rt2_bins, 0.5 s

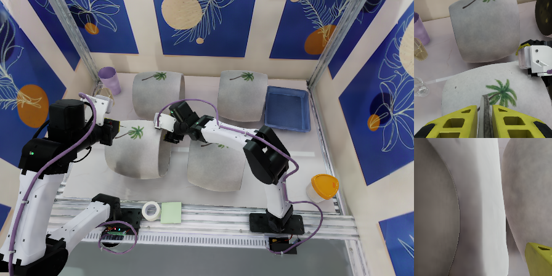R 338 127 138, 41 62 -68, 91 -17 39, 64. L 218 258 340, 77 -17 -62, -23 -97 -2, 10. Camera -180 -42 930, 51 1 -86, 3 -100 1

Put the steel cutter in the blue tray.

0 125 125 130 128 128 128 78 127 128 133 127 124 128 255
